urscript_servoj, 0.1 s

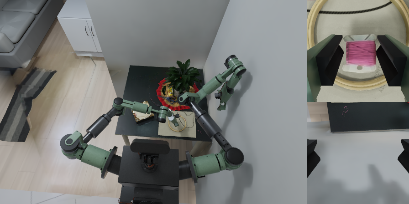R joints 0 107 -43 99 -93 -143 24, 403 -426 375, -1 0 -100, 100 -3 -1, 75. L joints 6 105 -2 -68 -69 61 -34, 399 -181 54, 15 -35 -92, -92 -39 0, 36. Camera -193 -21 1360, 51 3 -86, 7 -100 1
servoj([0.0026, 1.8758, -0.7533, 1.7286, -1.6315, -2.4885, 0.4244]) # right
rq_move(0) # right
servoj([0.1089, 1.8293, -0.0361, -1.1955, -1.2050, 1.0731, -0.6005]) # left
rq_move(133) # left

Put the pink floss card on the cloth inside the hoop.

servoj([0.1085, 1.8228, 0.0163, -1.1926, -1.2253, 1.0227, -0.6011]) # left
rq_move(168) # left
